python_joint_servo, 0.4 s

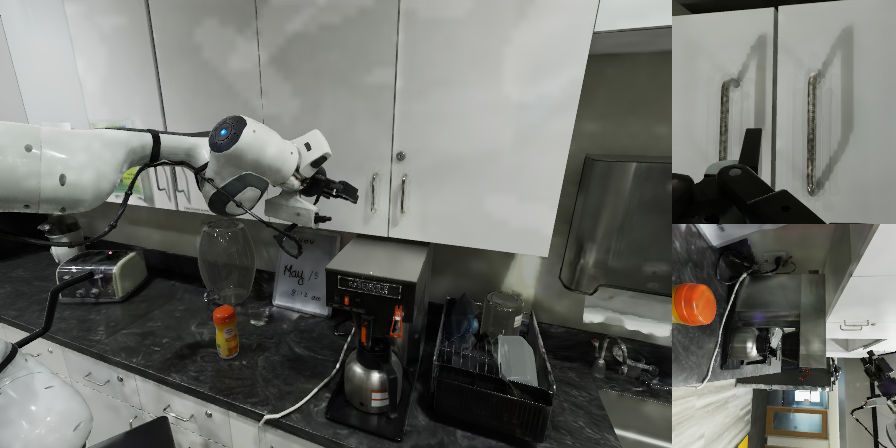R joints 25 -25 -22 -126 24 163 -38, 621 2 602, 85 25 -46, -28 96 0, 75. Camera 154 -624 778, 56 78 -30, 81 -58 0
arm.servo_j([0.429, -0.440, -0.387, -2.194, 0.415, 2.842, -0.657])
arm.gripper.move(0.075)

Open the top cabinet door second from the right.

arm.servo_j([0.483, -0.182, -0.441, -1.955, 0.468, 2.763, -0.648])
arm.gripper.move(0.044)
